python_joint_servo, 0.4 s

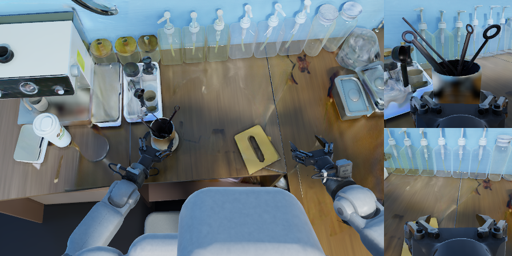R joints 35 -21 -102 129 71 -9 11, 417 -339 220, 79 20 -58, 23 -97 -1, 89. L joints 70 -52 -2 -97 -27 -3 -5, 493 142 86, 88 -40 -26, -41 -91 0, 87. Camera 31 17 1312, 37 1 -93, 0 -100 -1
right.servo_j([0.612, -0.373, -1.775, 2.251, 1.247, -0.155, 0.198])
right.gripper.move(0.089)
left.servo_j([1.220, -0.907, -0.030, -1.686, -0.466, -0.059, -0.085])
left.gripper.move(0.087)

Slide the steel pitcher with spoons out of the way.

left.servo_j([1.152, -0.952, 0.035, -1.642, -0.433, -0.043, -0.030])
left.gripper.move(0.076)
